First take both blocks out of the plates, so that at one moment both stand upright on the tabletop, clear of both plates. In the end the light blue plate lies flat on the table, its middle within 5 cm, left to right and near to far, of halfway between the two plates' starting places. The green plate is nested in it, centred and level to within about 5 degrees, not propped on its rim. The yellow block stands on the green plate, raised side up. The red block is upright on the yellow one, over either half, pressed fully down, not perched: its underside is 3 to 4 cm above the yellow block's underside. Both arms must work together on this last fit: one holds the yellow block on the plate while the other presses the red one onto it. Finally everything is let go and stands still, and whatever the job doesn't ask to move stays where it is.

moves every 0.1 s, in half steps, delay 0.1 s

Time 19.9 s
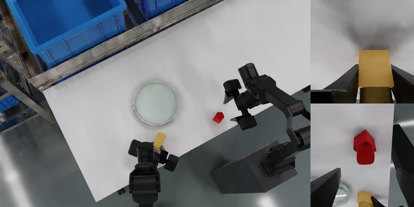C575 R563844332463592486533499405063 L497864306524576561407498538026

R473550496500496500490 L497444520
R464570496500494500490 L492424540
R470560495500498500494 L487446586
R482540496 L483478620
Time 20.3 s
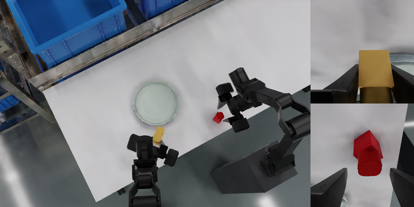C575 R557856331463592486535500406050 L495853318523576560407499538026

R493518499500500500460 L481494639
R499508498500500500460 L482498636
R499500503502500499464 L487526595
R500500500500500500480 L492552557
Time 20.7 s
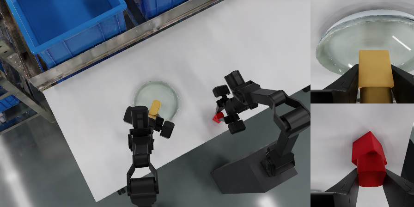C575 R556858331463592486535499406020 L492857341523576560407499538026

R500500500500500500481 L498552522
R500500500500500500481 L498534510
L499514503
L499508498
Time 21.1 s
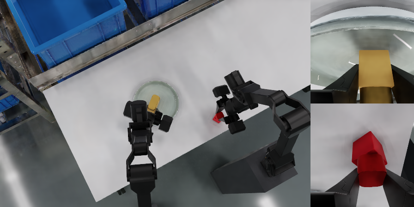C575 R556858331463592486535499406020 L492862343524575561408499538026

L500506496
L500506496
L500506496
L500506496
L500506496
L500504496
L500504496
L500506496
L500506496
L500504496
L499504498
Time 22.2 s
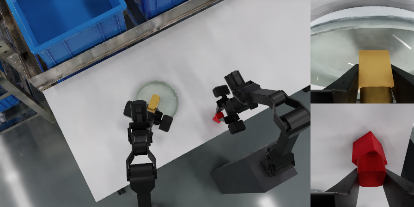C575 R556858331463592486535499406020 L492862343524575561408499538026

L498506496
L498504496
L501504497
L501504497
R498486501 L501504497
R494472501 L501504497
R480436506 L501504497
R472410508 L501504497
R439406521500496500490 L501504497
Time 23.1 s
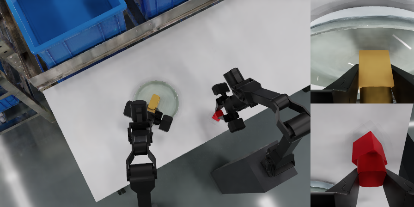C575 R552844333464592485535499406020 L492862343524575561408499538026

R412418531500492500490 L501504497
R387448542500490500490 L501504497
R378476547499490498490 L501504497
R373492547499488498490 L501504497
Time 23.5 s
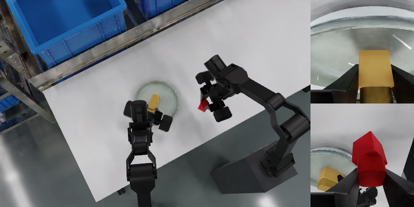C575 R533836340465592483541498409020 L492862343524575561407499538026

R378492547499488498490 L501504497
R388494541499490498490 L501504497
R396494539499492498490 L501504497
R403500522500494500490 L501504497
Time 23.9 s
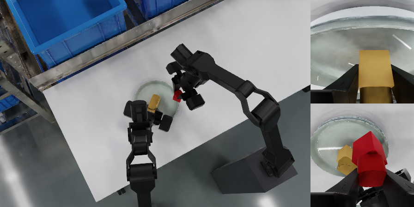C575 R508836350468593480548497412020 L492862343524575561408499538026

R405506505500494500490 L501504497
R433512493 L500504496
R458510489 L501504497
R483506493 L500506496
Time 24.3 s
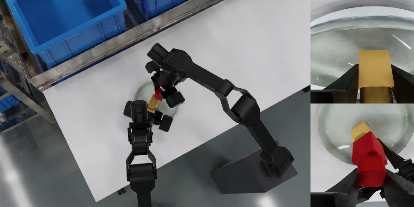C575 R495838349469593479550497413020 L492862343524575561407499538026

R495502498 L498504496
L498504496
L501504497
L501504497
L501504497
L501504497
L498504496
L501504497
L501504497
L501504497
L501504497
L501504497
L501504497
L501504497
L501504497
L501504497
L501504497
L500504496
L501504497
L500506496
L498504496
L498504496
L501504497
L501504497
L501504497
R494500497503500501490 L501504497
R491502496505500502490 L501504497
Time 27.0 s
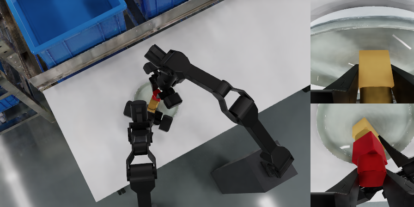C575 R495838349469593479550497413020 L492862343524575561407499538026

R490506494507498501490 L501504497
R490506494507498501490 L501504497
R495504496 L501504497
L501504497
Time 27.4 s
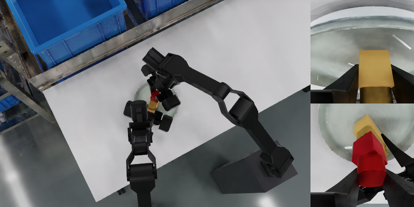C575 R493839348468593483551501414020 L492862343524575561408499538026

L501504497
L501504497
L501504497
L501504497
L501504497
L501504497
L501504497
L501504497
L501504497
L501504497
L501504497
L501504497
R501504502 L501504497
R501506502 L501504497
R503508501 L501504497
R500508500 L498504496
